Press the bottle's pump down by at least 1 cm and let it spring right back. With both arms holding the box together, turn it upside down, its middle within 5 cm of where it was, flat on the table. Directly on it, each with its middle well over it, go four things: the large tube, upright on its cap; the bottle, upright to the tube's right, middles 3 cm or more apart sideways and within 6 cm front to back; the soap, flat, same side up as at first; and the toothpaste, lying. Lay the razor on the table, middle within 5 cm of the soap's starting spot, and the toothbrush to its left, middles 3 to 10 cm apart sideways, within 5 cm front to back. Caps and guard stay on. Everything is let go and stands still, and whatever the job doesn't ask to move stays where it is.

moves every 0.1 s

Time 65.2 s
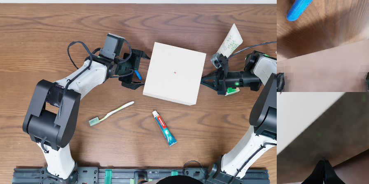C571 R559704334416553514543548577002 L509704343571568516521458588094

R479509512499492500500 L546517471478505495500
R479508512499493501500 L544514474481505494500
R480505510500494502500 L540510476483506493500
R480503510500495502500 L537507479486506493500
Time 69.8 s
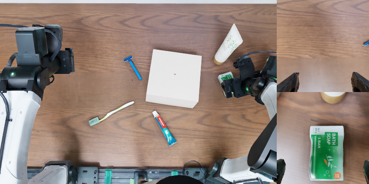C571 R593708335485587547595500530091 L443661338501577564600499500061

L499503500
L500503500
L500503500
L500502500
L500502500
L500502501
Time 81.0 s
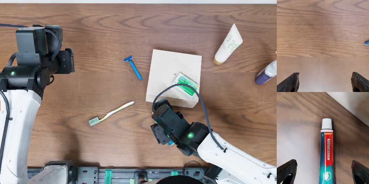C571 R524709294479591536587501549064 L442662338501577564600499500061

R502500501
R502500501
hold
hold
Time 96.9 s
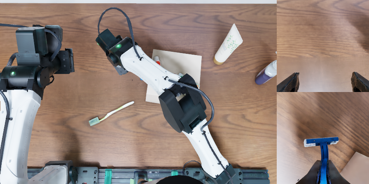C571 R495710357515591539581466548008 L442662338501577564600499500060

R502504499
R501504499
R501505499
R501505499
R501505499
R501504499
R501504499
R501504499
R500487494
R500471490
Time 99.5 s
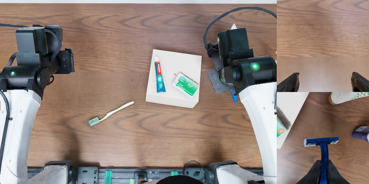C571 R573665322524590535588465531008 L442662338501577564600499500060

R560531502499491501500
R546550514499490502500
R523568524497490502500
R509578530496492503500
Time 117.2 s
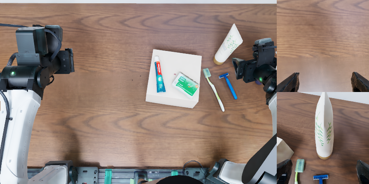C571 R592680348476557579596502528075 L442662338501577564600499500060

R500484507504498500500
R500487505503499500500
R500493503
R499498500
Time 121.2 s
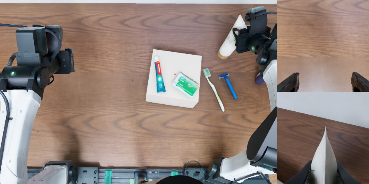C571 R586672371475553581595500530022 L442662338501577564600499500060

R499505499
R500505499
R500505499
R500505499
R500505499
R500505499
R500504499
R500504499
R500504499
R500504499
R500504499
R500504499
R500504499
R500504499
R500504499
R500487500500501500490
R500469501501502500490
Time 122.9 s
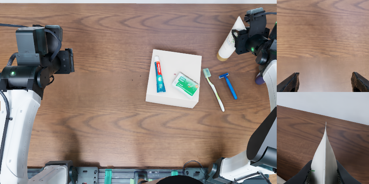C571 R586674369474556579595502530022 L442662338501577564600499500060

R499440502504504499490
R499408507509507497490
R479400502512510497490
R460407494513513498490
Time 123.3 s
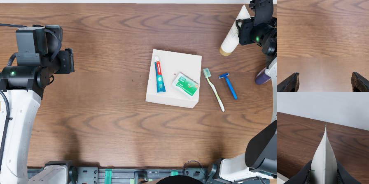C571 R581656369479556580597500526022 L442662338501577564600499500060

R443438486508515500490
R440463483505518502490
R445483483502521503490
R449498481500524503490
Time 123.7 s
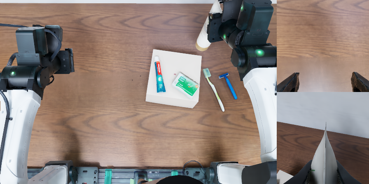C571 R554644363483552584598499520022 L442662338501577564600499500060

R452506482500525503490
R455510482501526503490
R469516485502524502490
R481523490502522501490
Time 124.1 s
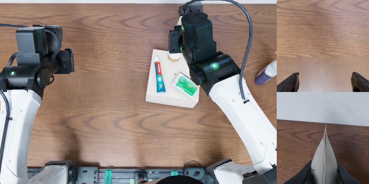C571 R532650355492554584600501509022 L442662338501577564600499500060

R497528497501519500490
R506529503501516499490
R510527505500512498490
R508525504500508498490
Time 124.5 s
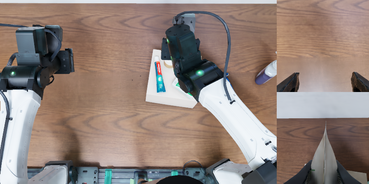C571 R531658354500554584600501499022 L442662338501577564600499500060

R506515504500506498490
R505508504501505498490
R504504505501505498490
R504504505501505498490
R504504505501505498490
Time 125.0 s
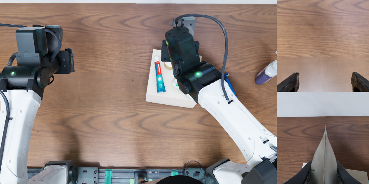C571 R532660354501554584600501498022 L442662338501577564600499500060

R504504505501505499490
R504504504500504499490
R503504502500503499490
R503504502
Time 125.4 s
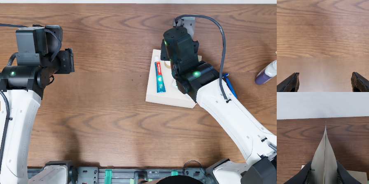C571 R532660355504553585600501495022 L442662338501577564600499500060

R502504501
R502504501
R501504500
R501503500
R500503500
R500503500
R499503500
R500503500
R500503500
R499503499
R499503499
R499503500
R500503500
R500503500499500499540
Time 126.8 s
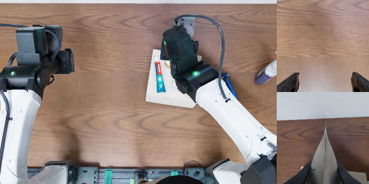C571 R532660355505553585600501494027 L442662338501577564600499500060

R499503499499500499540
R499500497499499500535
R500492494501499501508
R500484486502499502500
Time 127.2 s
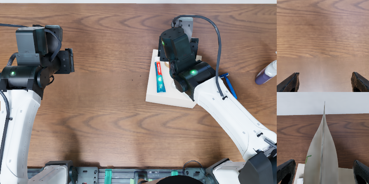C571 R533664355507556583600498493067 L442662338501577564600499500060

R499478478503500503500
R498469465505500504500
R499462455507500506500
R507465451507502506500
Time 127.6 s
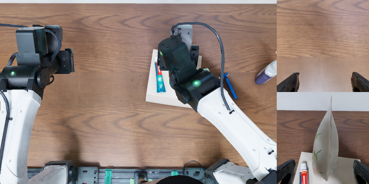C571 R531659344505556583600496496067 L442662338501577564600499500060

R514472451506504506500
R541490461504509505500
R565504471502512505500
R581517481501515504500
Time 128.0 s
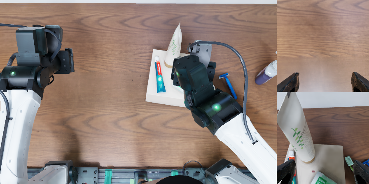C571 R546659333513555582599497486067 L442662338501577564600499500060

R583523487500515504500
R578526491499513503508
R575527493499512503508
R573526494500511503509
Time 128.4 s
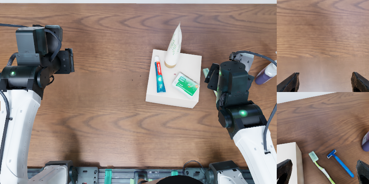C571 R577670330532558575593497462076 L442662338501577564600499500060

R572526494501509503505
R572527495501508502508
R571530497500506502506
R561531501500503502508
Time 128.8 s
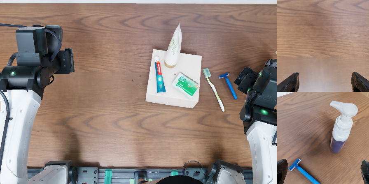C571 R607680328546558567583498445087 L442662338501577564600499500060

R552527505501501502505
R533518512501498502500
R521513516501496502500
R508499516504495501500
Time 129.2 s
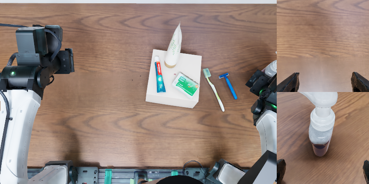C571 R619691329546563563582497442090 L442662338501577564600499500060

R504486513506496499500
R502478512508497498500
R502477511508498498500
R502479510507498499500
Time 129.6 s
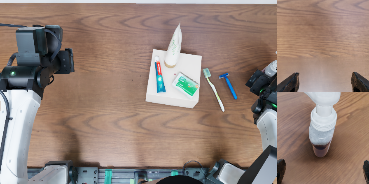C571 R619692330546562564583497444090 L442662338501577564600499500060

R502479509507498499500
R502482507506498499500
R501487504505499499500
R500490502503499499500
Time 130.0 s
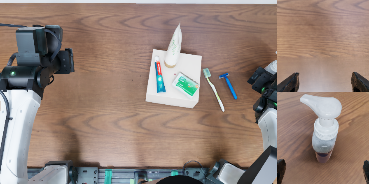C571 R620689332545559567583499445090 L442662338501577564600499500060

R500492501
R501495500
R500498499
hold
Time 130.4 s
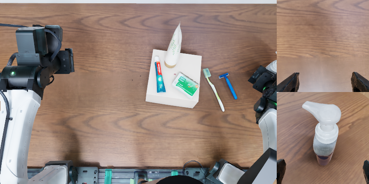C571 R620687333545558568584500445090 L442662338501577564600499500060

hold
hold
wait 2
R505507506500501500500
R510513513500502500500
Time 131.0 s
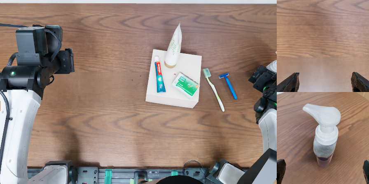C571 R620686334545556569584500445090 L442662338501577564600499500060

R519521524499504501500
R524528530497505502500
R525523530498505502500
R524517527499505502500
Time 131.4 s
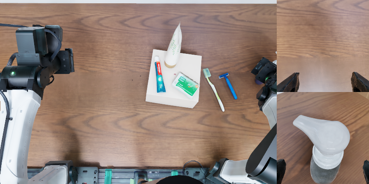C571 R627692344546557568583500444090 L442662338501577564600499500060

R520511521499504501500
R517510516499503501500
R511510508499503501500
R507511503499503501500
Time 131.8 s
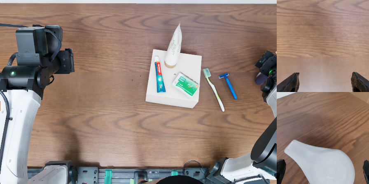C571 R631691349547557568582500443090 L442662338501577564600499500060

R505511500498503502482
R504511500498503502482
R504511500498503502472
R503514498498503502480
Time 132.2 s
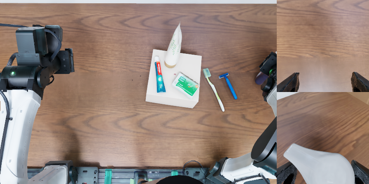C571 R631692350547557568582500443058 L442662338501577564600499500060

R502512498498502502460
R502507498499501501460
R500504499499500501460
R500504499499500500460
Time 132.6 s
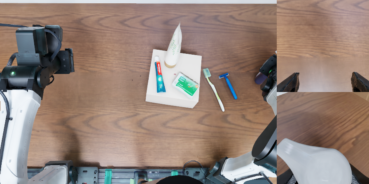C571 R632693349548558566581500442043 L442662338501577564600499500060

R500503500499500500460
R500496499
R500488499
R500473499
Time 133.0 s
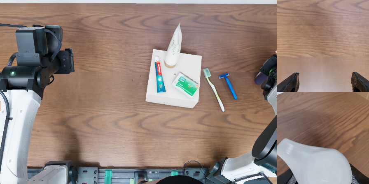C571 R632693349547560565581500442043 L442662338501577564600499500060

R500459499
R500460500503500498490
R501461502506500496490
R503461505508500495490
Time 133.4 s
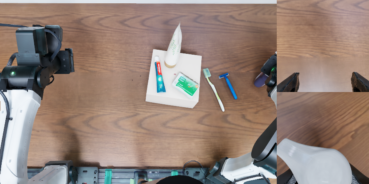C571 R631693348545565561581500441043 L442662338501577564600499500060

R503461505508500495490
R503461505509500495490
R503461505509500495490
R502464505508500495490
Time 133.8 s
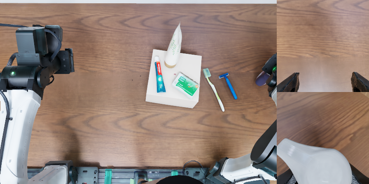C571 R631689348546563563581500441043 L442662338501577564600499500060

R502472504506500496490
R501486502503500498490
hold
R499503500
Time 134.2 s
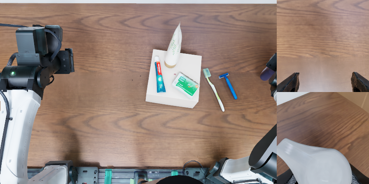C571 R632683349548558566581500441043 L442662338501577564600499500060

R499503500
R499503500
R499503500
R499503500
R499503500
R499503500
R499503500
R499503500
R499503500
R499503500
R499503500
R499503500
R499503500
R500503499
R492492500500498500490
R483481501501497499490
R466468501502492499490
R449452504505487498490
R438444505506482497490
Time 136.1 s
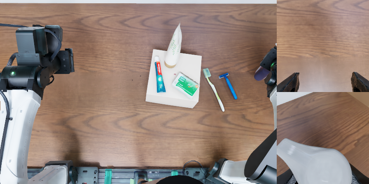C571 R621676348542560568585500447043 L442662338501577564600499500060

R434446504506479498490
R431455504505477498490
R429459505504475498490
R426464505504473499490
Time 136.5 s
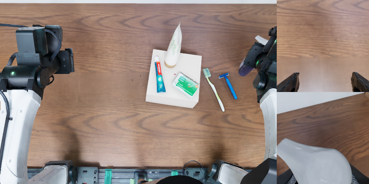C571 R599666349526559576595500468043 L442662338501577564600499500060

R424468504504472499490
R423474504504473499490
R421480503504473499490
R423487502504475500490
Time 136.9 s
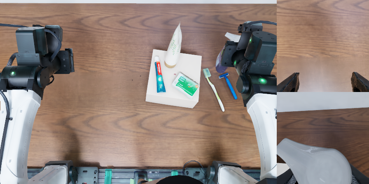C571 R574662350504558581600500495043 L442662338501577564600499500060

R426493500503478500490
R438503499502482500490
R450511498501486500490
R471523497498492500490
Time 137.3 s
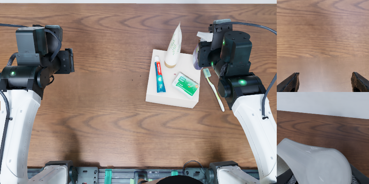C571 R554661351488554583599500514043 L442662338501577564600499500060

R483534495496496500490
R493535496495498499490
R496534496494499499490
R498526497495499499490
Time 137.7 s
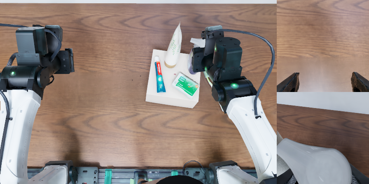C571 R552668350487556582599500516043 L442662338501577564600499500060

R498518498496499500490
R498514499497499500490
R497513499
R497513499497499500490
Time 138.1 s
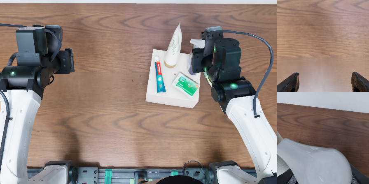C571 R552669350487556582599500516043 L442662338501577564600499500060

R498513498497499500490
R498512498497499500490
R498507499
R498506499
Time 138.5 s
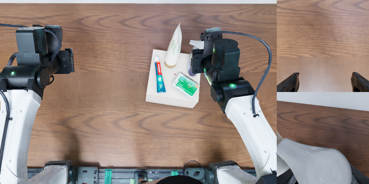C571 R552670350487557581599500516043 L442662338501577564600499500060

R498506499
R498506499
R499506498
R499506498
R499506498
R499506498
R499505498
R499505498
R499505498
R500505499
R500505499
R500505499
R499505499
R500505499
R500504499499500500531
R500504499499500500531
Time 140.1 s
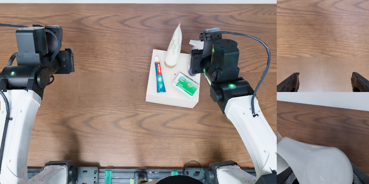C571 R551672350487558580599500516059 L442662338501577564600499500060

R500502497499500500525
R502488498
R504478491505501500500
R505473483506500500500
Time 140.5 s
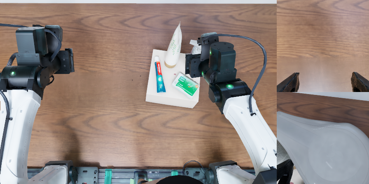C571 R551676347487562577599501517072 L442662338501577564600499500060

R507463470507500501500
R508457463509501501500
R509456462509501501500
R510458464507501500500
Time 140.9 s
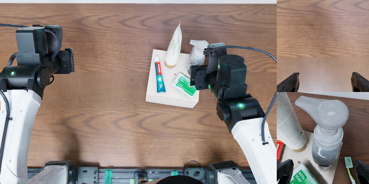C571 R553669336486561578599501517072 L442662338501577564600499500060

R508462475506501500500
R506462487506501500500
R505463487507501500500
R506462483509501500500
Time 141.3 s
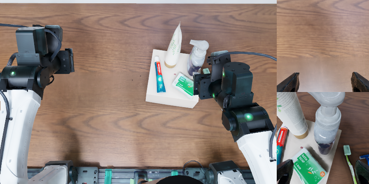C571 R554668327486565574599501517072 L442662338501577564600499500060

R506462488510501501500
R504465495510501501500
R503472501508501500500
R503472502508501500500
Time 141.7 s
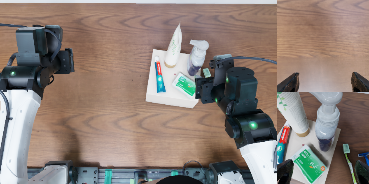C571 R555665323486564576598501517072 L442662338501577564600499500060

R503472502509501500500
R503472502509501500500
R503475502508501500500
R503482502505501500500
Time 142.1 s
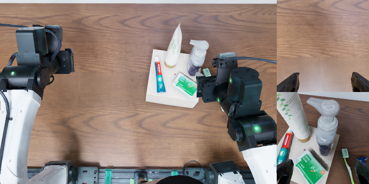C571 R555659324485559579598501517072 L442662338501577564600499500060

R502492501
R502498501
hold
hold
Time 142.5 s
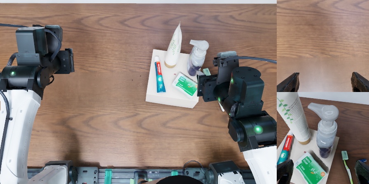C571 R555658324485559580598501518072 L442662338501577564600499500060

hold
hold
hold
hold
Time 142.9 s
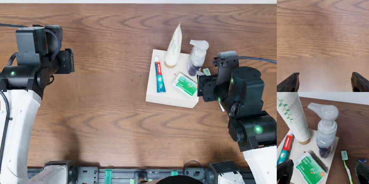C571 R555658324485559580598500518072 L442662338501577564600499500060

hold
hold
hold
hold
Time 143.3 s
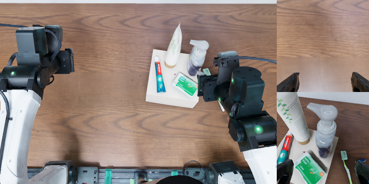C571 R555658324486559580598500517072 L442662338501577564600499500060

hold
hold
hold
hold
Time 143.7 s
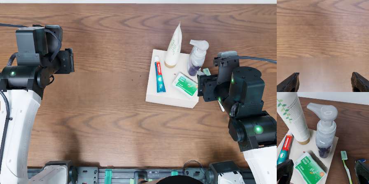C571 R555658324486558580598500517072 L442662338501577564600499500060

done
